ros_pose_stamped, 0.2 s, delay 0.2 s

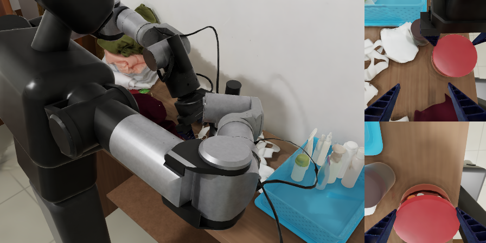R 240 -327 58, 0 0 -100, -100 -9 0, 95. L 308 -222 124, 5 -57 -82, -100 -8 0, 80. Camera -229 -708 790, 52 57 -64, 74 -67 0
right_pose: {position: {x: 0.2398, y: -0.3269, z: 0.0583}, orientation: {x: 0.737, y: -0.676, z: 0.000, w: 0.001}}
right_gripper: {position: 0.0948}
left_pose: {position: {x: 0.3077, y: -0.2217, z: 0.1244}, orientation: {x: 0.701, y: -0.646, z: 0.223, w: 0.205}}
left_gripper: {position: 0.0801}

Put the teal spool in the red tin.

right_pose: {position: {x: 0.2408, y: -0.3275, z: 0.0502}, orientation: {x: 0.737, y: -0.676, z: -0.001, w: 0.000}}
right_gripper: {position: 0.0797}
left_pose: {position: {x: 0.3077, y: -0.2217, z: 0.1244}, orientation: {x: 0.700, y: -0.646, z: 0.222, w: 0.205}}
left_gripper: {position: 0.0803}
